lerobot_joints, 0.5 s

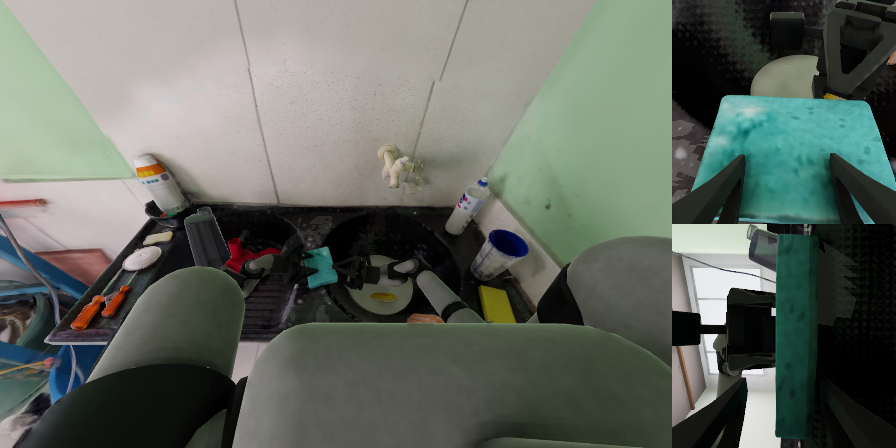R joints 3 15 -15 -80 54 62 -52, 417 52 17, 11 99 2, 2 2 -100, 49. L joints 22 45 -1 -116 9 2 -57, 435 128 29, 31 -83 -46, -94 -34 -1, 56. Torso joints 682. Base. Camera 63 59 609, 69 -1 -73, 0 -100 1
{"right_j1.pos": 3.0, "right_j2.pos": 14.6, "right_j3.pos": -15.0, "right_j4.pos": -79.9, "right_j5.pos": 53.5, "right_j6.pos": 62.3, "right_j7.pos": -52.1, "right_grip.pos": 55, "left_j1.pos": 21.7, "left_j2.pos": 45.1, "left_j3.pos": -0.7, "left_j4.pos": -116.0, "left_j5.pos": 9.0, "left_j6.pos": 2.1, "left_j7.pos": -57.0, "left_grip.pos": 62, "t1.pos": 682.4, "forward.pos": 0.0, "left.pos": 0.0, "turn_left.pos": 0.0}

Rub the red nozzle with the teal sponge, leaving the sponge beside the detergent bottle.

{"right_j1.pos": 3.0, "right_j2.pos": 12.7, "right_j3.pos": -15.3, "right_j4.pos": -78.9, "right_j5.pos": 53.0, "right_j6.pos": 61.8, "right_j7.pos": -51.0, "right_grip.pos": 55, "left_j1.pos": 21.9, "left_j2.pos": 45.3, "left_j3.pos": -0.7, "left_j4.pos": -115.9, "left_j5.pos": 8.9, "left_j6.pos": 2.3, "left_j7.pos": -57.0, "left_grip.pos": 62, "t1.pos": 682.4, "forward.pos": 0.0, "left.pos": 0.0, "turn_left.pos": 0.0}
